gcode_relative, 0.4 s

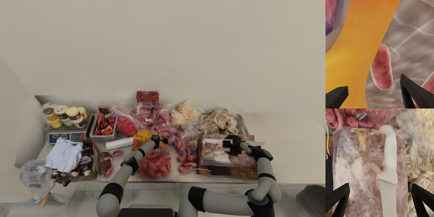R 432 -464 322, 46 41 -78, 88 -8 48, 80. L 575 36 58, 9 9 -99, -100 0 -9, 54. Camera -69 -68 1206, 69 3 -73, 2 -100 -2

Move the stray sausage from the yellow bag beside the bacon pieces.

T1 G91 G1 X0.0 Y0.0 Z0.0 A0.0 B0.0 C0.0 S80.3
T2 G91 G1 X4.5 Y0.0 Z-9.6 A0.7 B-2.3 C3.8 S61.3
